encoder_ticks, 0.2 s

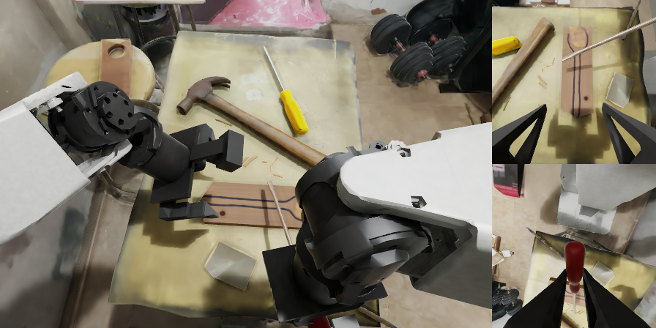R joints -55 -43 95 125 29 16 85, 268 -54 119, -19 -4 -98, -19 98 0, 25. L joints 19 45 -49 -107 -6 33 61, 430 71 70, -3 -51 -86, -100 6 0, 89. Camera 251 24 513, 44 -1 -90, -2 -100 0
1422,1561,3126,3471,2377,2235,3018,25,2266,2556,1494,832,1981,2421,2739,89

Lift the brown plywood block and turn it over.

1421,1524,3131,3494,2365,2252,3018,0,2264,2553,1486,827,1971,2431,2736,89
